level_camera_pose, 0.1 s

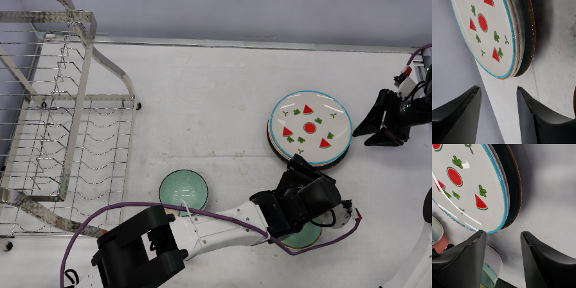R 365 813 417, -48 84 25, 79 54 -28, 40. L 191 802 329, 42 57 70, -25 82 -52, 40. Camera 908, 1 90 43, 100 -1 0
R591703354452584525579554472040 L548700332542557570475582448040

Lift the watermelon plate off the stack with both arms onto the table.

R591703354447582522577557471040 L551698334543553573475585453040
